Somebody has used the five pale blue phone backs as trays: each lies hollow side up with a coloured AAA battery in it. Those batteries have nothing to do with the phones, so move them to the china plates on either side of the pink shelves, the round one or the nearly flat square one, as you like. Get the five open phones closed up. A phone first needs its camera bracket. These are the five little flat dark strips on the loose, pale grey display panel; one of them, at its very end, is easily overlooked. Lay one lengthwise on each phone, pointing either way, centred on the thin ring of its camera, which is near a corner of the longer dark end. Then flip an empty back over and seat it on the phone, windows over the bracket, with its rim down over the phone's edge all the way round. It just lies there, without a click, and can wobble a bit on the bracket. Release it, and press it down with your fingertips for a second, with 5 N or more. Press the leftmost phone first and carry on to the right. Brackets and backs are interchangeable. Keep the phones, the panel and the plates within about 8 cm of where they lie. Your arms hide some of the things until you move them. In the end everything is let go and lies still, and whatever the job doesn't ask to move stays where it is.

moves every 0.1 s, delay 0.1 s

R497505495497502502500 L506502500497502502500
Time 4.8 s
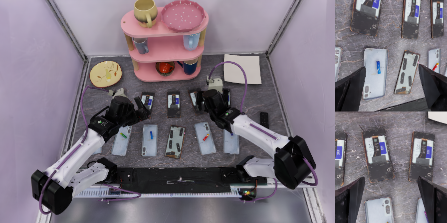C562 R539708378495559581600496509086 L456708354526571566587453516086

R494510489494504505500 L513504500493504503500
R492518480489508508500 L522507500488507506500
R489522474485511510500 L530505501485509507500
R489523470484514511500 L534507499484510508500
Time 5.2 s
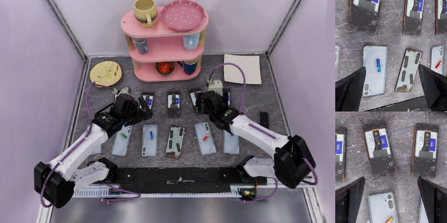C562 R537713373495566575600501505086 L461711354524579557590460516086

R490520469484517511500 L533509496483510508500
R493515468485520511500 L533512492482510508500
R495513467486522509500 L533515490481509509500
R500512467486524507500 L533519487481509510500
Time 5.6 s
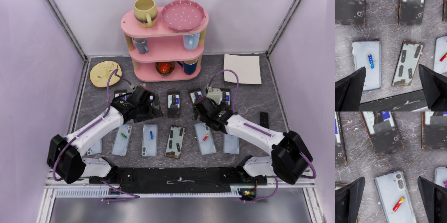C562 R534720363498577563599510491086 L471715355521589540595472512086

R502512466487526505500 L532521485481509511500
R507509467489527503460 L530523482481509512460
R509507467490528501460 L528525481481509512460
R512505470493528498460 L525527479481508513460
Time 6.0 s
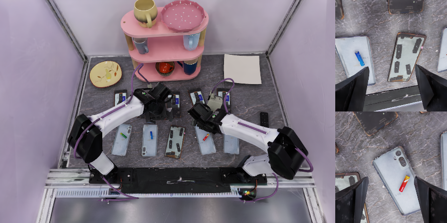C562 R534726352506586551594511469047 L481722352513597522599485506048

R514503474495527497481 L521527479482507512480
R514501480497522496486 L514520481485505510485
R513504488499519495495 L507517485488504508495
R511506495500515496500 L502513487490503506500
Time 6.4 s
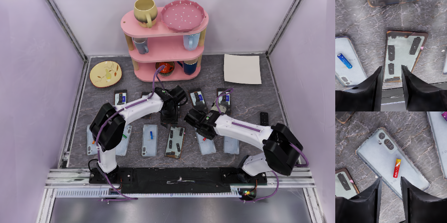C562 R536729344517589542586507449029 L488731349504600508600496500028

R508508498501512496500 L501512490492503505500
R507506499501509496500 L501511491493503505500
R507506500501507496500 L501509492494503504500
R507507500501505496500 L500507493495503503500
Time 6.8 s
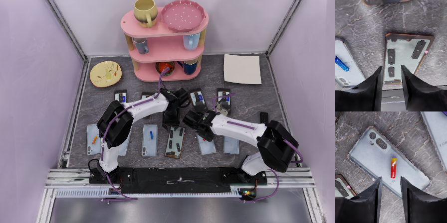C562 R537732344521590539581506441028 L488735348500600503600500499028

R506508500501504496500 L499506494496502502500
R507508500501503496500 L499505494496502501500
R507507500501502496500 L499504495497502501500
R507507500501501496500 L499505495497502501500
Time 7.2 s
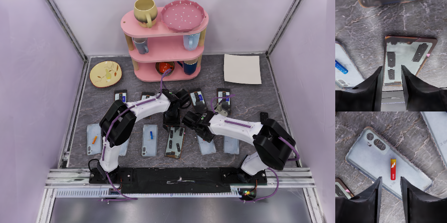C562 R537734344523590538579506439028 L488737347499600501600501499028

R506506500501501496500 L499506495497502501500
R507505500501501496500 L499505495497502501500
R507504500501501496500 L498504494497502501500
R507502500501501496500 L498503494497502501500
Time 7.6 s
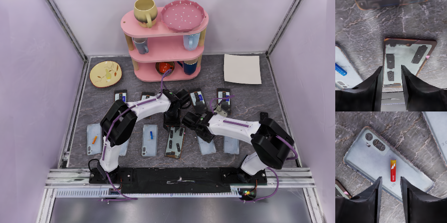C562 R537735344523590538579505439028 L489737348499600501600501499028

R507501500501501496500 L497503494497502501500
R507501499501501496500 L497503494497502501500
R507501500501501496500 L497503494497502501500
R507501500501501496500 L497502495498501502500
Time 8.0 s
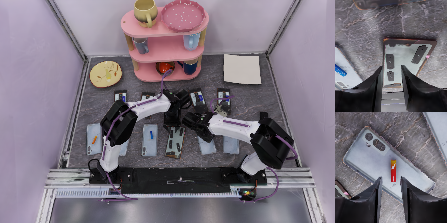C562 R537735344523590538579506439028 L489738347499600500600501498028

R507501500501500497500 L497501496
R505500500 L498500497
R503499500 L498500497
R500498501 L498500498
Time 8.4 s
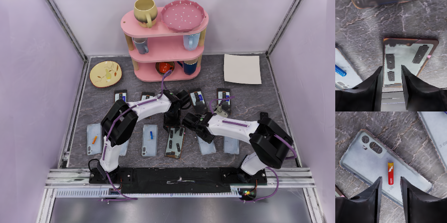C562 R538736344525589538579504438028 L489738346499600499600501497028

R500498501 L498500499
hold
hold
hold
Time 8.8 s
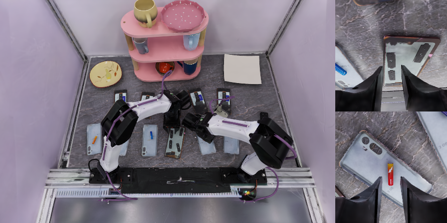C562 R538736344525589539579504438028 L488738346498600499600502497028

hold
hold
hold
hold
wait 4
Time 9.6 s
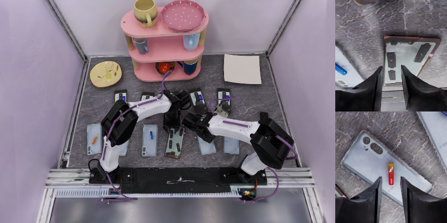C562 R538735344525589539579505438028 L488738346498600499600502497028

R499502498 L501502499
R498505497500501499500 L501504498499500500500
R498508497 L501507498
R499511498 L502508499
R500513499 L503508500
R500513499 L505507502
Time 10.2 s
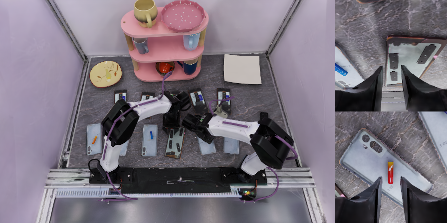C562 R538736343525589539579504439028 L487740345496600497600504497028

R499511500 L506505503
R499511501 L506505503
R499512501 L505506503
R499512501 L505505503
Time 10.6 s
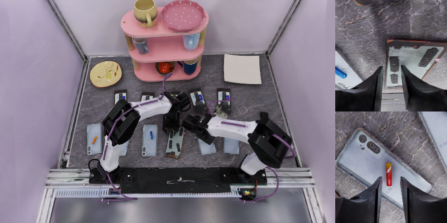C562 R538738343526589539579504439028 L487741345496600497600504497028

R499511501 L505504503
R499509501 L505502503
R499507501 L505501503
R499506500 L505501502
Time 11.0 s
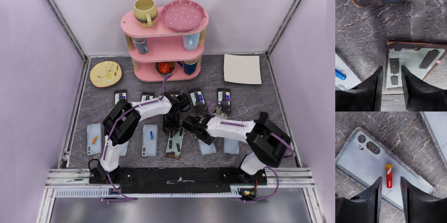C562 R538739343525589539579504439028 L487742345496600497600504497028

R499506500 L504501502
R500506500 L503501502
R500505500 L503501501
R499503500 L502501501
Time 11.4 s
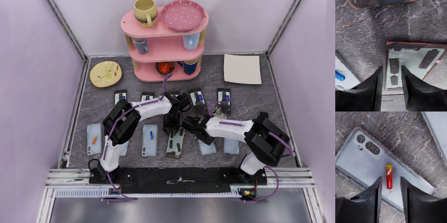C562 R538741343526589538578503438028 L488742345497600497600502497028

hold
hold
hold
hold
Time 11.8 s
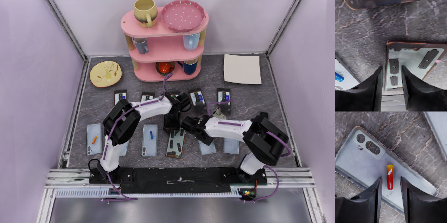C562 R538741343526588539578504438028 L488742345498600497600502497028

hold
L499500500500500500472
L499500500500500500472
L498500500500500501483
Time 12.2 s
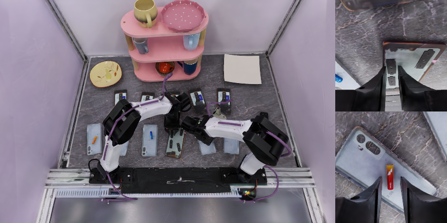C562 R538741343526588539578504438028 L489742345499600498600501497013

L497501500500500501488
L497501499500500501488
L497500500500500501488
L497500500
L497501500
L498493500
L498484500
R501500500500499500472 L498471500
R501500500500499500472 L498459500
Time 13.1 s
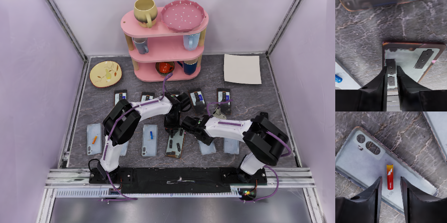C562 R538741343526588539578504438017 L488742345498600497600502497013

R500500500500499500483 L501446502501498500490
R500499500500500500491 L503439502501497498490
R499486501499498501491 L494442509501496498490
R499473501498497501491 L485449514501496498490
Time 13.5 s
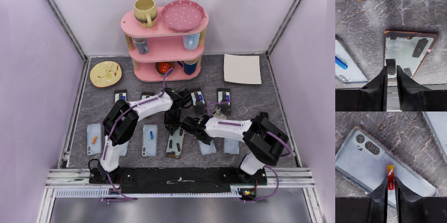C562 R538741343527588539578503438009 L489732346496600497600504498013

R498461510496494504491 L477460519501496498490
R496451519494492507491 L473469523501496498490
R497455521492492507491 L476473522501498498490
R502468526490491506491 L480474520502500497490
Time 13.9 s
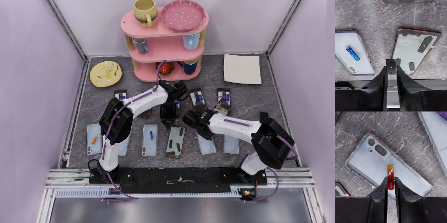C562 R538730349522589539581506441009 L482728352495600495600505504013

R504481528489490505491 L482475520503501496490
R506487535490491506491 L481478520503501496490
R507491539492491506491 L479479521503501496490
R506492542494490507491 L478479521503501496490
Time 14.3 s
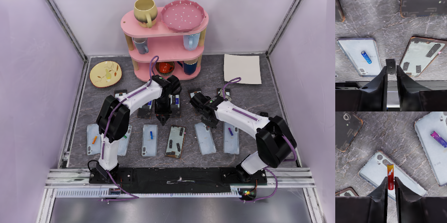C562 R543727358520593531583501444009 L476727357495600495600505505013

R506492545497490509491 L478480521503501496490
R507491547499491509491 L478480520503501497490
R508491549501491509491 L478481520503501497490
R509490550502491508491 L478481519503501497490
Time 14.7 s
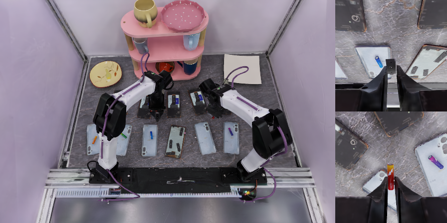C562 R550726369516595527585500448009 L469727362496600495600505506013

R510490550504491508491 L478482519503501497490
R512488551505491508491 L477483519503501497490
R512488551505491507491 L477484519503501497490
R514487553506491507491 L476485518503501497490
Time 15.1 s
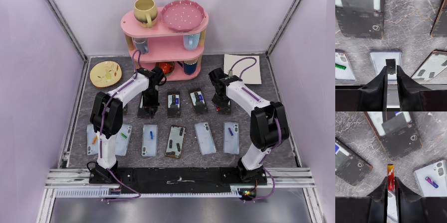C562 R557726381513595527587502451009 L462727367496600495600504508013

R514487553507491506491 L476486518503501497490
R516487552507491506491 L476487518504501497490
R517486552508491505491 L476487517504501497490
R517486554509491505491 L476488517504501497490
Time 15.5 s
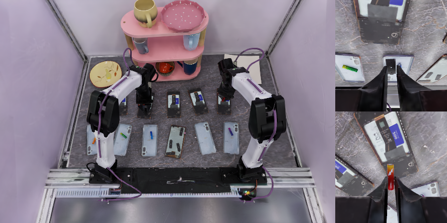C562 R564725393511595529590503456009 L454727370496600494599504509013

R518486553509491505491 L475489517504501497490
R518486554509492504491 L475490516504501497490
R519486554510492504491 L474492516503501498490
R520486554510492503491 L475493515503501498490
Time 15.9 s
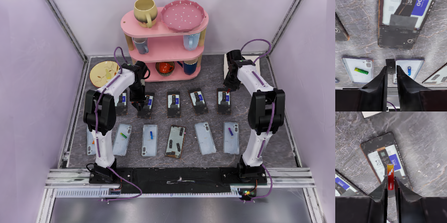C562 R572724406509594533592505460009 L446727374497600495599504511013

R520486553510491503491 L474494514503501498490
R521486554510491502491 L474495513503501498490
R520487553510491502491 L473496513503501498490
R521489551509491502491 L473498511502501498490
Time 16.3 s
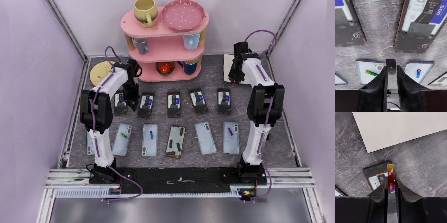C562 R579723419509592538594505466009 L438728377497600496599503512013

R523491549509491501491 L473500510
R524493547508491501491 L473502509502501499490
R526496543508491500491 L475505508502500499490
R528499542508490500491 L477508507
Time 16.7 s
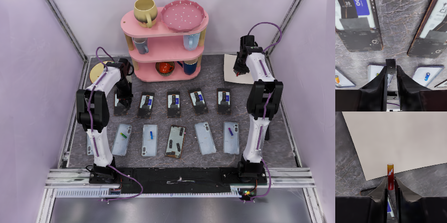C562 R588724432509590543596504471009 L430729378497600496599503514013

R528500539508490500491 L478510507502499498490
R519497530507491501491 L485506506
R514502524506490501491 L491509506
R508505518506489501491 L497509506
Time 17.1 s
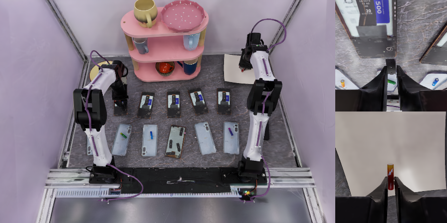C562 R596728439509589545597502476009 L425733379497600496599503516013

R506506520507488501491 L500512505502500498490
R505501520508491501491 L500507505
R504503518507493502491 L500505505
R501505516507494502491 L500502505503500498490
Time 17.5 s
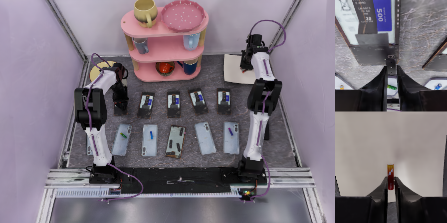C562 R597731441507589545599500483009 L425738379497600495599503516013

R500507515507494503491 L500502504502500498490
R500507513506495503491 L500501504
R500504513507496503491 L500501505
R500502515507496503491 L500501505
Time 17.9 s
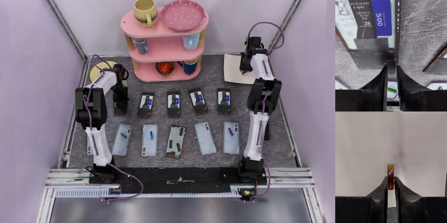C562 R597735441507589545599500486009 L425739379498600496599503516013

R500501514507497503491 L500500504
R501498514507497503491 L500500504
R501499514507497503491 L500499503
R500499513507497504491 L500498503
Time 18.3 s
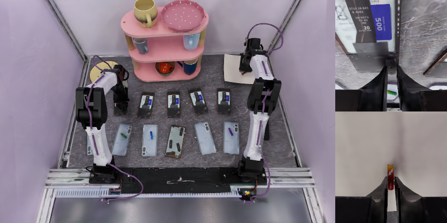C562 R597737441507589546599499487009 L425741379498600496599503516013

R500498512507498504491 L500498503
R500497512507498504491 L500497503
R501494513507498503491 L500497503
R501492513507498503491 L500496503
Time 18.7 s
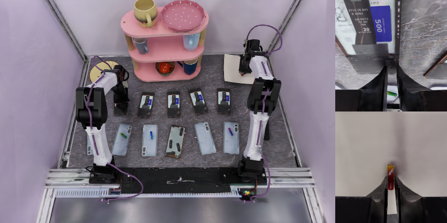C562 R597739441506589545599499488009 L425741379498600496599503516013

R501492513507498503491 L500496503
R501493511506498503491 L500496503
R500494508504499502492 L499496503
R499496505503499501492 L500496503
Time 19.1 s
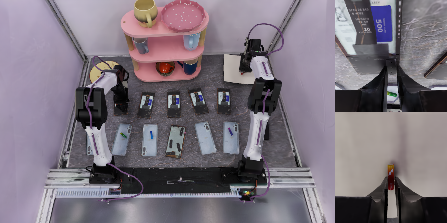C562 R598738443504587550599502489009 L424741379498600496599503516013

R498497503 L501496503
R498497502 L502496503
L502496503
L501496503
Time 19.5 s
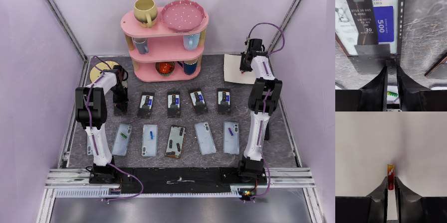C562 R598737444503586551599503489009 L424741379498600496599502516013

L501497502
L500498500
hold
hold
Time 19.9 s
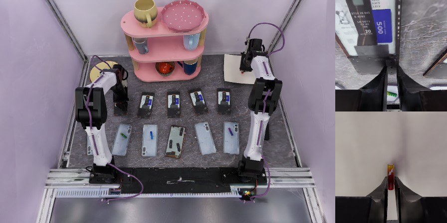C562 R598737444503586551599503489009 L424741380499600497599502516013

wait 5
R500499499499500501514 L500499499500499500514
R500499499499500501508 L500499499500499500511
R500499499499500500507 L500499499501499500510
R500498501
R500497503
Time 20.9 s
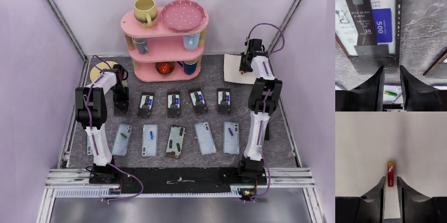C562 R597737443503587550599503489017 L424741380499600497599502516024

R501497503
R501499502
R500490500500498500500 L500489501500500500500
R500478500499496501500 L500479502
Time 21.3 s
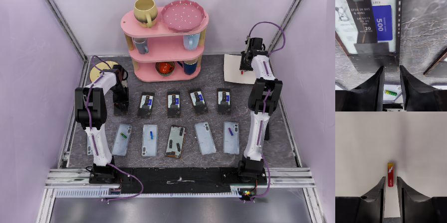C562 R598735444503586551599503489017 L424740379499600497599502516024

R491462490499493500500 L506465501500502500500
R483453479498491500500 L511454501501503500500
R477462463495491501500 L522460496501504501500
R475459458496492501500 L531472490499504501500
